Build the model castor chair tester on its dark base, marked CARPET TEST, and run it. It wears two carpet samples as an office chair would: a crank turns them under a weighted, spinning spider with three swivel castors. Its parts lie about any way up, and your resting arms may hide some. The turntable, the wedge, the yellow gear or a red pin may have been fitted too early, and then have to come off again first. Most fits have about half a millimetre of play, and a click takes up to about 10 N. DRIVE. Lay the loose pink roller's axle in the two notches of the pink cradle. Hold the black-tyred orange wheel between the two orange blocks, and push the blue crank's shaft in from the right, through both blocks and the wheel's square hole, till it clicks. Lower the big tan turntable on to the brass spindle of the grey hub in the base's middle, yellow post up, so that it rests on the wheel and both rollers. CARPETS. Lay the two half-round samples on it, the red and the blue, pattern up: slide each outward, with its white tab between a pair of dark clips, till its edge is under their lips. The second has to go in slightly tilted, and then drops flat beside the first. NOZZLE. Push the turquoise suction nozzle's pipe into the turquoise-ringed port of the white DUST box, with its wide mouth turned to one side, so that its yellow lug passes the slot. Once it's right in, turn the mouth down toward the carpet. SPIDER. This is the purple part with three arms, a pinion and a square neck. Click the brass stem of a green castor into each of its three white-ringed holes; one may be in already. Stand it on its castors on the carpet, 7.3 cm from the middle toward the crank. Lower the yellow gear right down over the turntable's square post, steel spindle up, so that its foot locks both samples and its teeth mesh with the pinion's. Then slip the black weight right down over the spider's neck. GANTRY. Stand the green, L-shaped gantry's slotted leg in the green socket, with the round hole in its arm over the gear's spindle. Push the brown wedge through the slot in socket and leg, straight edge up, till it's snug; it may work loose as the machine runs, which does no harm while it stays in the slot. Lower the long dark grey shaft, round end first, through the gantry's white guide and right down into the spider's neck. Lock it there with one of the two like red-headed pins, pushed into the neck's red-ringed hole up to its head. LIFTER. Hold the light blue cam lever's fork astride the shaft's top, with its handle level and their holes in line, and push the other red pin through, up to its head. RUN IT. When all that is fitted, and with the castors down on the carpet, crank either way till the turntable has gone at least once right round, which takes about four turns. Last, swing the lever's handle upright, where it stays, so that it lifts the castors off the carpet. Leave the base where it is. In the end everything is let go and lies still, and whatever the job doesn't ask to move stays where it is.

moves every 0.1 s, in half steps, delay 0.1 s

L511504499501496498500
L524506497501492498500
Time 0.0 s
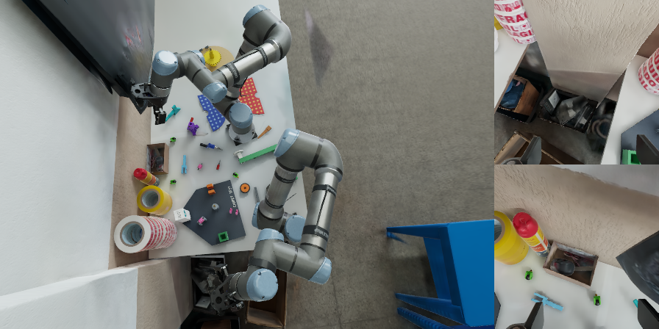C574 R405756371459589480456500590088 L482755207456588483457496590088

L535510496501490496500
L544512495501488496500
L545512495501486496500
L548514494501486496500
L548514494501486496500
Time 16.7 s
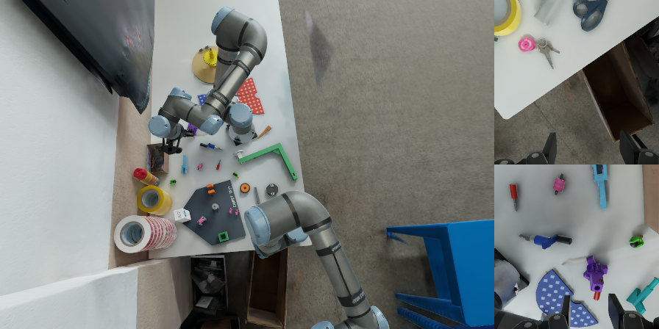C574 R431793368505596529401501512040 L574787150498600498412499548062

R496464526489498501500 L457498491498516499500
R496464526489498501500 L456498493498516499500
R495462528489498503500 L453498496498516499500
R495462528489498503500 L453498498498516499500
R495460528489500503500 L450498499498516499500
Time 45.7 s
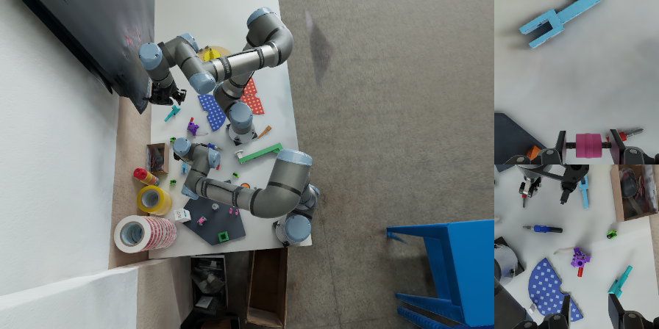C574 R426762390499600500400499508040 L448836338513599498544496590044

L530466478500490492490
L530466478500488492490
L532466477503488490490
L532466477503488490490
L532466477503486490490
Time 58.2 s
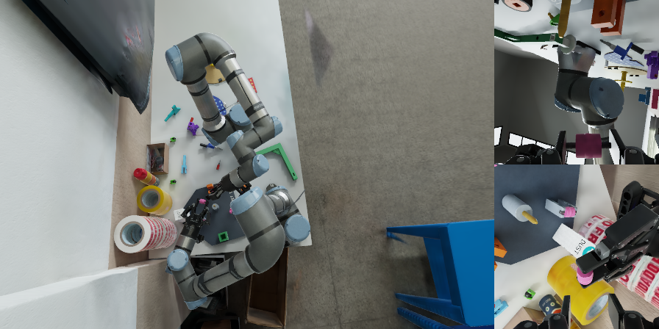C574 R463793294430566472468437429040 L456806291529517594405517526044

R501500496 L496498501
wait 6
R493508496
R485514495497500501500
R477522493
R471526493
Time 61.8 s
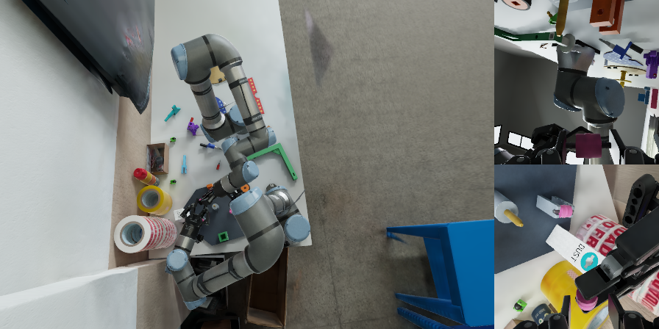C574 R454803289430565471470435430040 L455805291529517594405517526044

R494506500
R495506503
R495504503500500500461
R497504503500500500461
R497502503500500500461
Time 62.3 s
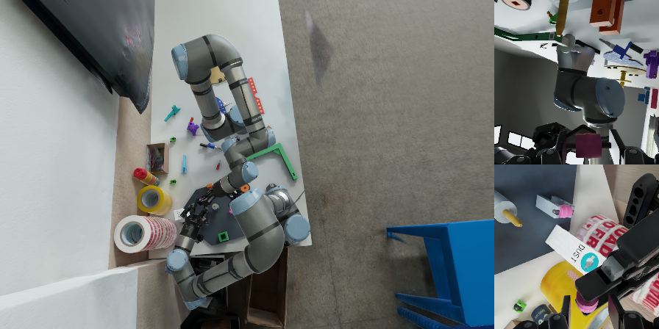C574 R453803289430565471470435430040 L455805291529517594405517526044

hold
R499500502500500500468
R500498500500500500479
R500498500500500500479
R500498500500500500479
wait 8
L500500500501500498514
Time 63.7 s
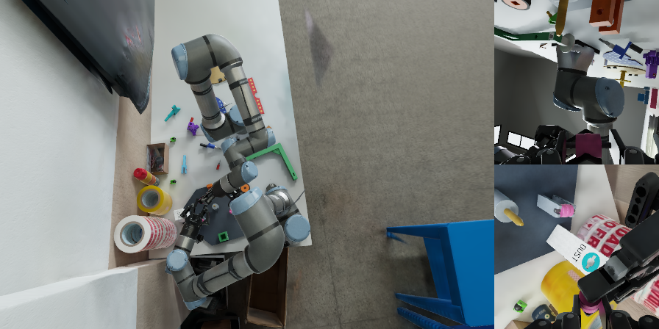C574 R453804289430565471470436430021 L455805291529517594405517526044

L500500500501500498514
L500500500501500498514
L500500500500500500514
L501500498500500500514
hold
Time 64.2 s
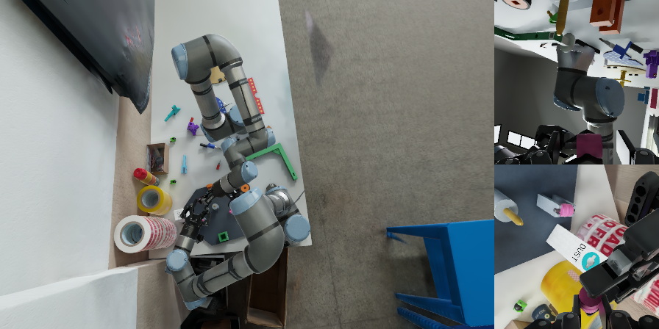C574 R453804289430565471470436430021 L455805291529517594405517526057

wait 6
L497498491
L494496479
L491494470
L489494463
L489494461
L489494463
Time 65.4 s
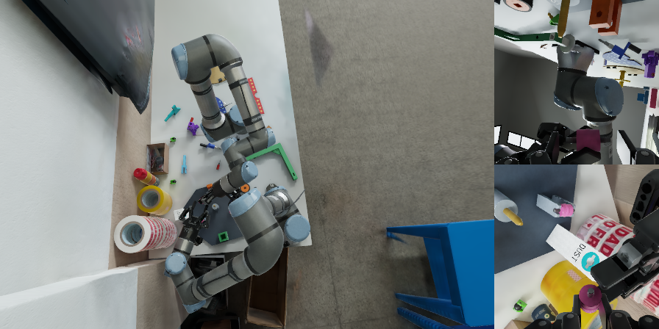C574 R453804289430565471470436430021 L454805288529517594405517526058

L490494465
L491494470
L491496474
L493496475
L493496477
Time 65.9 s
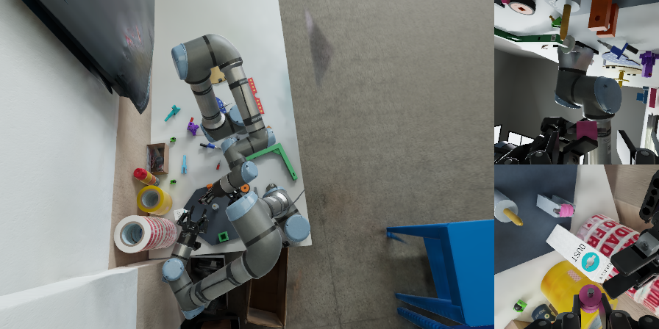C574 R453804289430565471470436430021 L452804283529517594405517526058

L494496479
L494496479
L495496482
L495498484
L496498486
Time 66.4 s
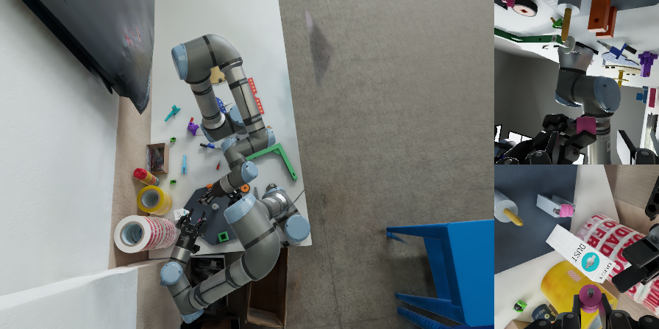C574 R453804289430565471470436430021 L451803279529517594405517526058

L496498486
L495498488
L497498489
L497498491
L497498491
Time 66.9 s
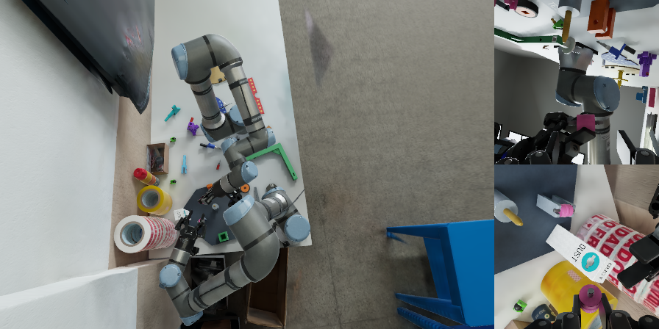C574 R453804289430565471470436430021 L451803277529517594405517526058

L497498491
L499498491
L498500493
L498500493
L498500493
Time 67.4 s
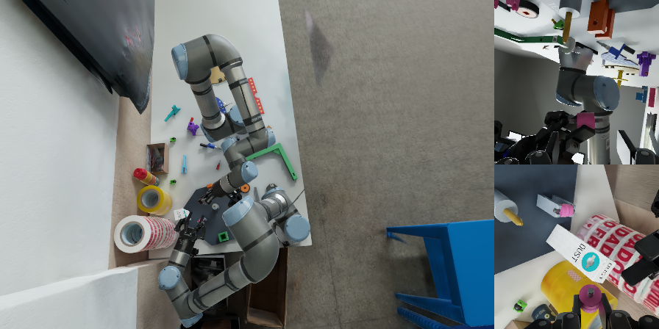C574 R453804289430565471470436430021 L451803276529517594405517526058

L498498493
L498498493
L499498491
L498498493
L497500495
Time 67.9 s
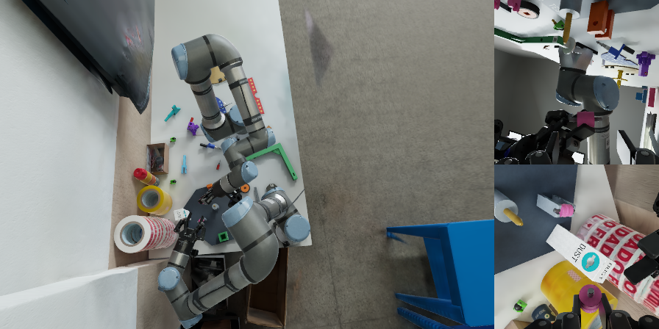C574 R453804289430565471470436430021 L450802275529517594405517526058

hold
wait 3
L502498488498498499500
L503496476497496501500
L504496466497494503500
L505494458494494505500
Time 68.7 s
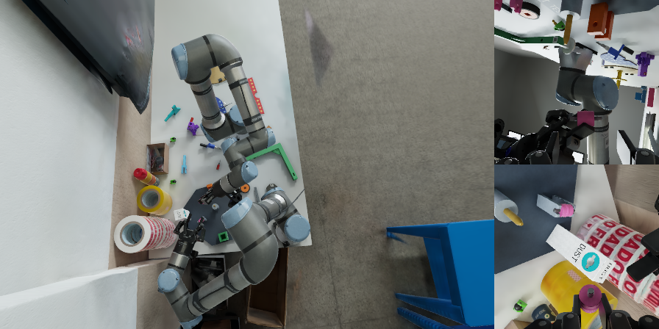C574 R453804289430565471470436430021 L450802273528517594405517525058

L506494456494492506500
L506494454494492506500
L507494452494492506500
L507494452494492506500
L507494452494492506500
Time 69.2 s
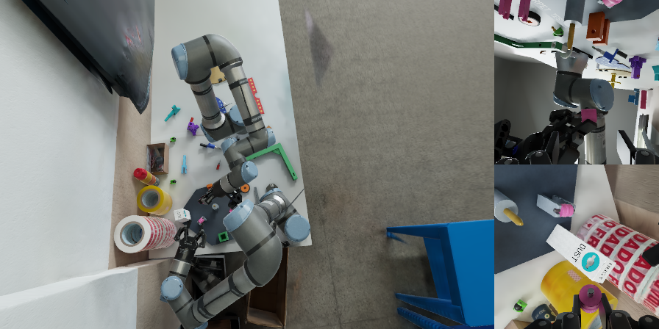C574 R453804289430565471470436430021 L451802267524521595403515521058

L509494452494492506500
L509494452494492506500
L511492453494492505500
L511492453494492505500
L511492453494492505500
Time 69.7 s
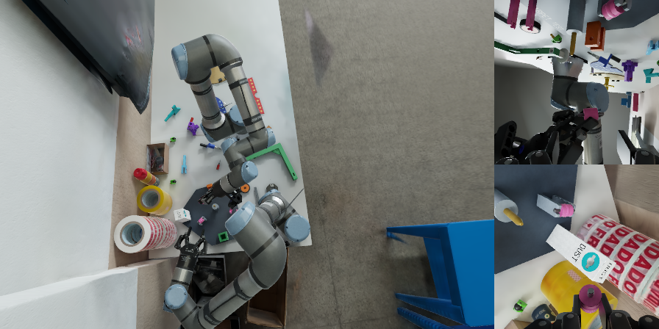C574 R453804289430565471470436430021 L452801259519524595402513516058

L511494453494492506500
L511494453494492506500
L512494454492492506500
L512494454492492506500
L514494454492492504500
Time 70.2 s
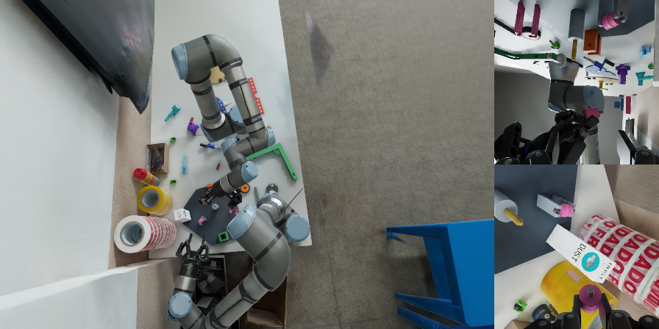C574 R453804289430565471470436430021 L453800252514527595401510512058

L514494454492492504500
L514494454492492504500
L515494452492492504500
L515494452492492504500
L515494452492492504500
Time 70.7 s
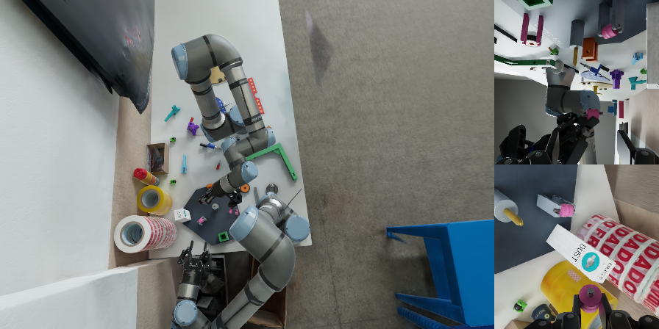C574 R453804289430565471470436430021 L455799246510531595401509508058

L516494455492492504500
L518494455492492506500
L518494455492492506500
L520494456492492504500
L520494456492492504500
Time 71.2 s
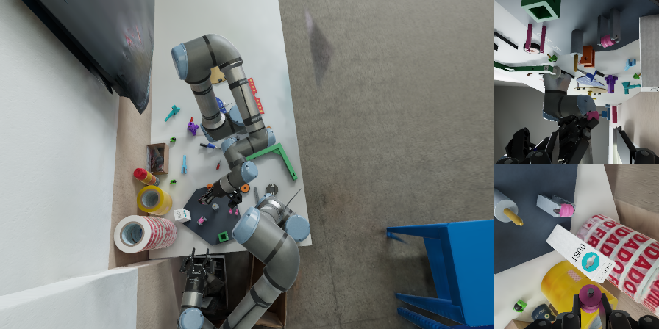C574 R453804289430565471470436430021 L458798238505535594400507503058

L520494456492492504500
L520494456492492504500
L520494456492492504500
L520494456492492504500
L522494457492492504500
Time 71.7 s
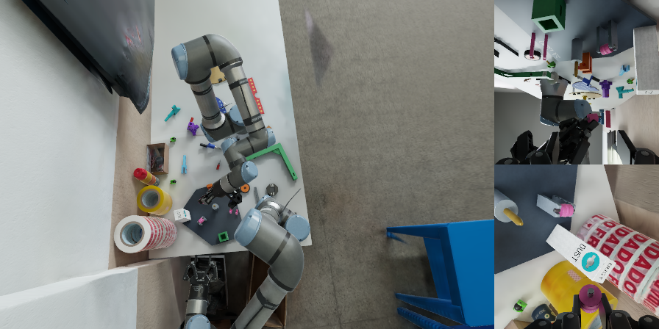C574 R453804289430565471470436430021 L461797231501538592400505499058

L522494457492492504500
L524494457491490503500
L524494457491490503500
L524494457491490503500
L524494457491492503500
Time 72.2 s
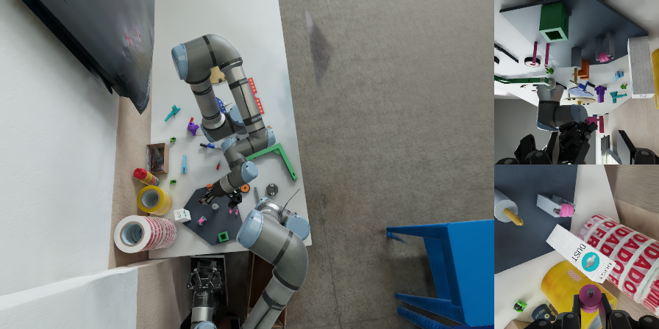C574 R453804289430565471470436430021 L464797224496542591400503494058

L524494457491492501500
L526494458491492501500
L526494458491492501500
L528494458491492501500
L527494460491492501500
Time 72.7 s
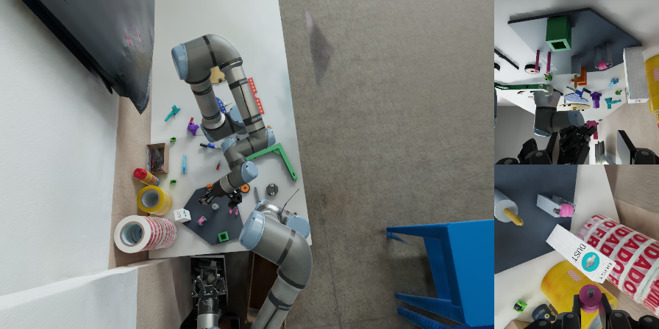C574 R453804289430565471470436430021 L468796218491546589401501490058

L527494460491492501500
L529494461491490503500
L529494461491490503500
L529494461491490503500
L529494461491492501500
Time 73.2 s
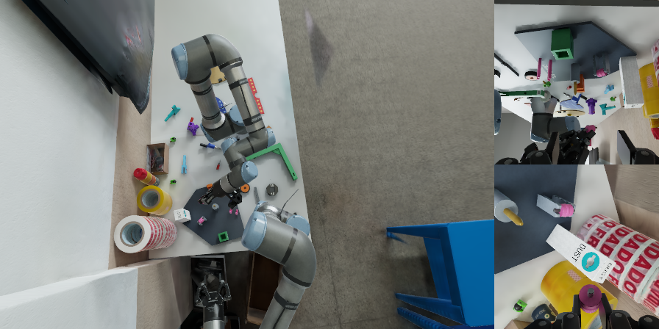C574 R453804289430565471470436430021 L472795212487549586401500485058

L531494462491492501500
L531494462491492501500
L533494462491492501500
L532494464491492501500
L532494464491492501500
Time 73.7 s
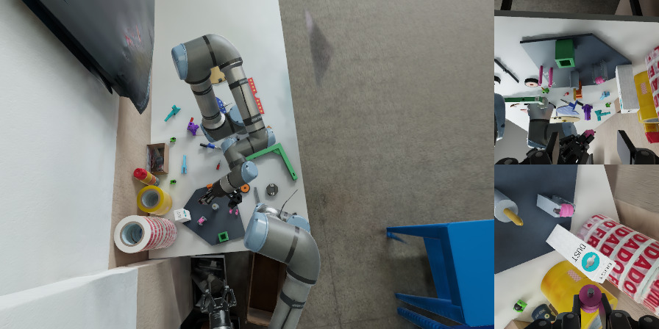C574 R453804289430565471470436430021 L476794206483553583402498481058

L532494464491490501500
L532494464491490501500
L534494465492490500500
L534494465492492500500
L535494467492492500500
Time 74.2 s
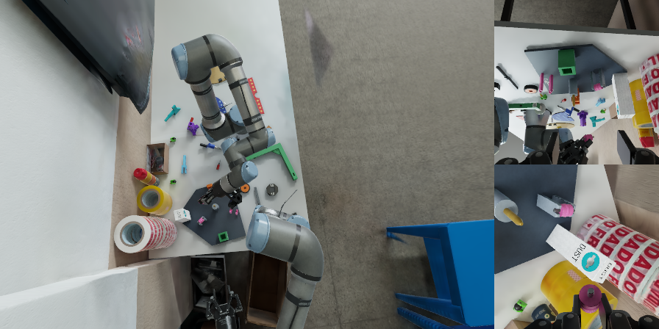C574 R453804289430565471470436430021 L481793201479556580403497476058

L535494467492492500500
L535494467490492499500
L535494467490490499500
L535494467490490499500
L537494468492490500500
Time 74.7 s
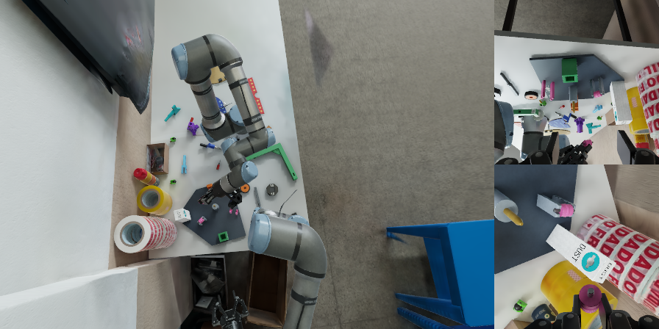C574 R453804289430565471470436430021 L486792195475560576404496472058

L537494468492490500500
L539494470492490500500
L539494470490492499500
L539492470490492499500
L541492471490492499500
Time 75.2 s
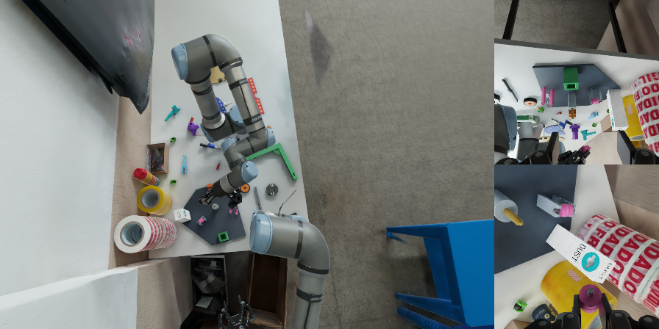C574 R453804289430565471470436430021 L492791190472563572406495467058

L541492471490492499500
L541494471492490500500
L540494473492490500500
L540494473492490498500
L539494475490490497500
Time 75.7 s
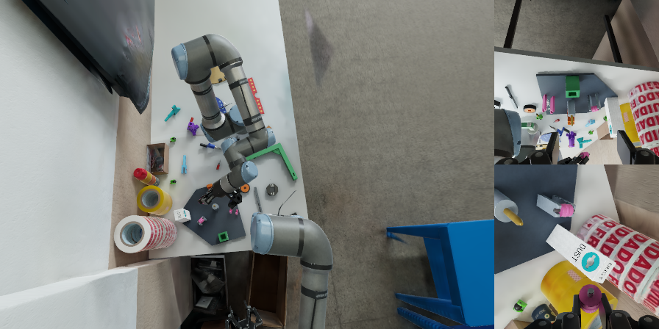C574 R453804289430565471470436430021 L498790186469566568407494463058

L541494475490492497500
L541494475490492497500
L543492476490490497500
L543492476492490498500
L543492476492490498500
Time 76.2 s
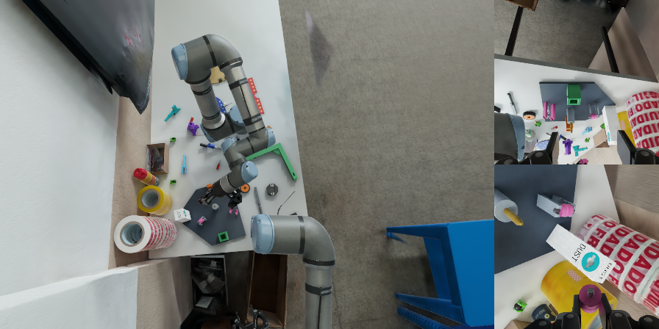C574 R453804289430565471470436430021 L504789182467570563409494459058

L543494476492490498500
L533494483492494498500
L533494483492494498500
L534494485492494498500
L538494485492492498500
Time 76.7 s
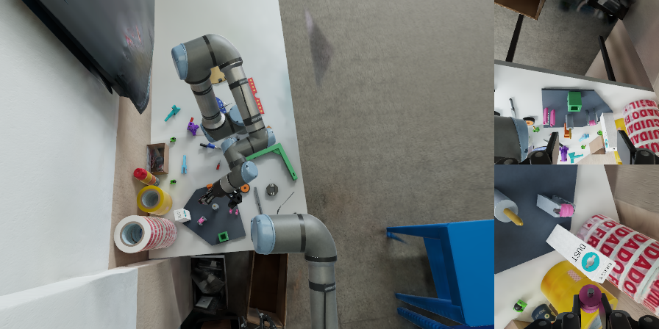C574 R453804289430565471470436430021 L510788178465573559411493455058

L541494483492492498500
L543494482492490498500
L544494480491490495500
L544492480491490495500
L544492480491490495500
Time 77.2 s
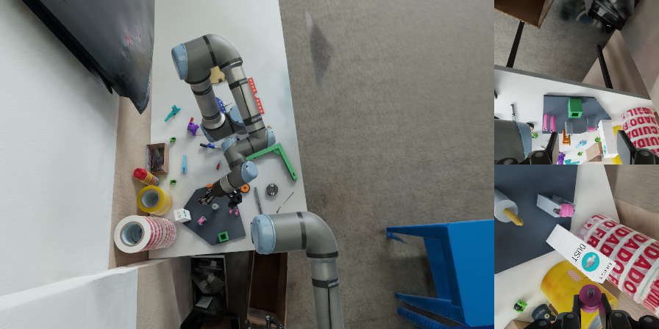C574 R453804289430565471470436430021 L516788176463575555413493452058

L545492483491490495500
L547492485493490496500
L547492485493490496500
L547492485493490496500
L547492485491490495500
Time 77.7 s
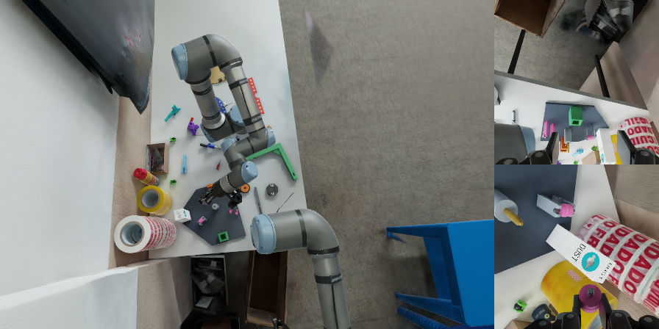C574 R453804289430565471470436430021 L523786173463578550415493448058

L546492487491490495500
L548492488491490495500
L548492488491490495500
L548492488493490496500
L547492490493490496500
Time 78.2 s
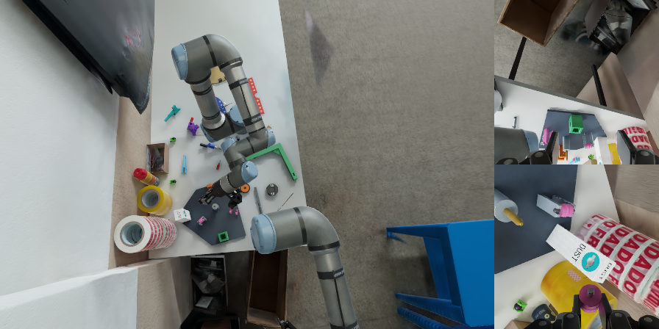C574 R453804289430565471470436430021 L530785171462581545418493443058

L547492490493490496500
L547492492493490496500
L549492492492490493500
L549492492492490493500
L549492492492490493500
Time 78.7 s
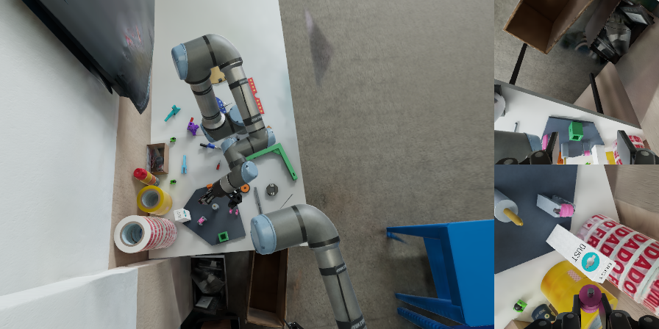C574 R453804289430565471470436430021 L537784169462583540421492439058

L549492492494490494500
L548490494494490494500
L548490494494490494500
L549490497494490494500
L549490497494490494500
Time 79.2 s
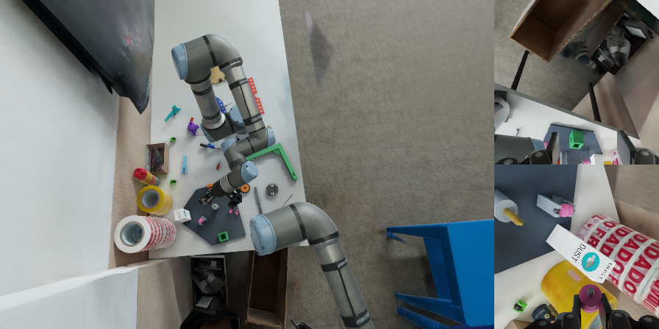C574 R453804289430565471470436430021 L545783168463586535424493436058

L549490497492490493500
L549490499492490493500
L549490499492490493500
L549490499494490494500
L548490500494490494500
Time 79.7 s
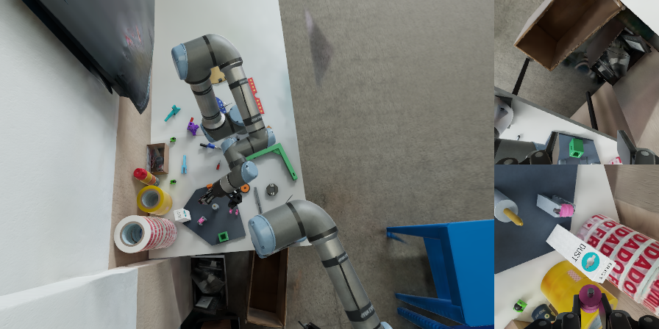C574 R453804289430565471470436430021 L552781168464588530427493432058

L548490500494490494500
L547490502494490494500
L547490502494490492500
L549490505494490492500
L549490505494490492500
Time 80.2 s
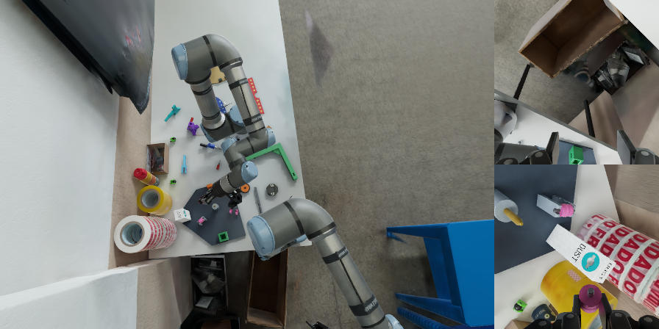C574 R453804289430565471470436430021 L559780168465590525430493429058

L549490505494490492500
L549490505494490492500
R509506499504500501490 L549490505494490492500
R518512495506498502490 L548490507494490492500
R527516494510498501490 L548490509494490492500
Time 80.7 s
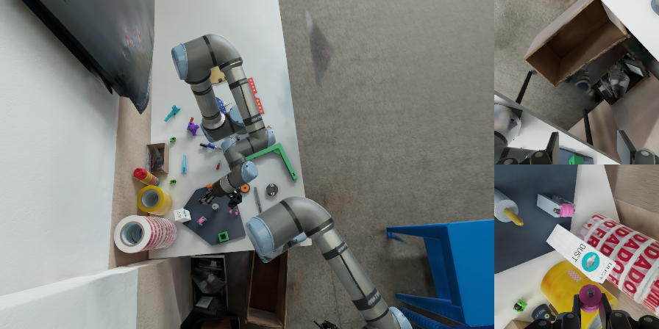C574 R453804289430565471470436429021 L567778168468592521434494425058

R534520492512498502490 L548490509494488492500
R536520492514498502490 L548490509496488492500
R538522491514498502490 L547490511496488492500
R538522491516498503490 L547488511496490492500
R538522491516498503490 L547488511494490492500
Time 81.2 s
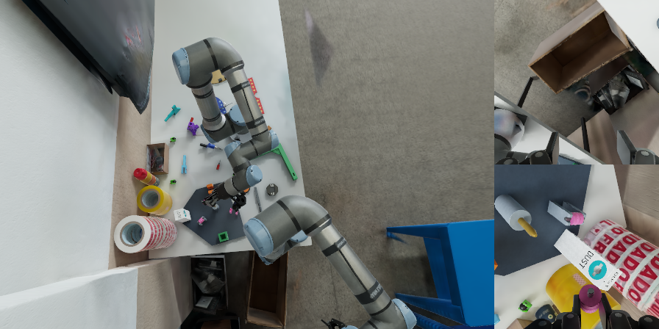C574 R458807288429566474471440425021 L574777169470594517438495422058

R538522491516498503490 L547488511494490492500
R538522491514498502490 L546488512494490492500
R538522491514498502490 L546488514496488492500
R540522492514498502490 L545488516496488492500
R540524492514498502490 L545488516497488491500
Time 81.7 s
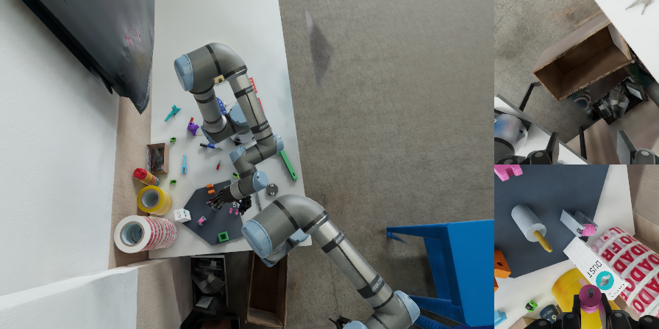C574 R463810287429567478473445421021 L580775171473595513442495419058

R540524492516498503490 L545488516497488491500
R540524492516498501490 L545488516497488491500
R538522491516498501490 L545488516497488491500
R538522491515498500490 L545488518497490491500
R538522491514498502490 L545488518497490491500
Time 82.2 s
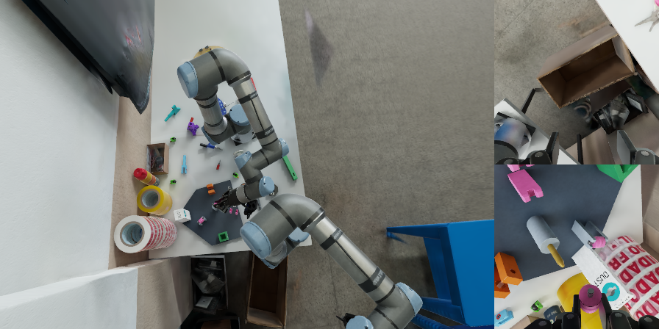C574 R469814286428568483474452416021 L588773174477597510447496415058

R538522491514498502490 L544488520497490491500
R538524491514498502490 L544488520497488491500
R538524491516498503490 L543488522496488492500
R540524492516498503490 L543488522496488492500
R540524492516498503490 L543488522497488491500
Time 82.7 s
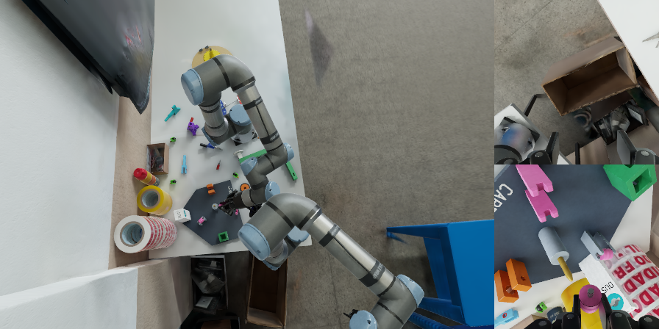C574 R475817285428568488475458413021 L595771176481598507452497412058

R540522492514498502490 L543486522497488491500
R536524492514498502490 L543486524497488491500
R533524494512498502490 L541486523497488491500
R532524493512498502490 L540486525497488491500
R532524493512498502490 L540486527497490491500
